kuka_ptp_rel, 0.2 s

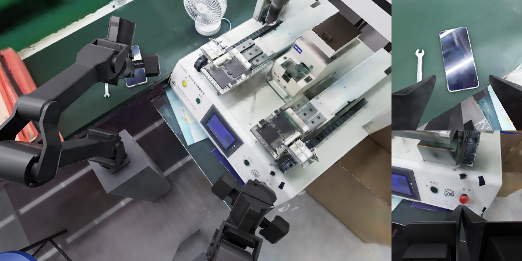R joints 30 62 25 -13 11 12, 261 -97 148, 65 16 -74, 24 -97 0, 0. L joints 40 68 36 -31 -10 -19, 185 405 143, 23 42 -88, 87 -48 0, 84. Camera 112 -43 797, 18 25 -95, 82 -58 0

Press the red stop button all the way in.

R: PTP_REL {A1 0.86, A2 -2.02, A3 0.13, A4 -2.26, A5 0.50, A6 0.63}
R: GRIP(40.8)
L: GRIP(84.0)
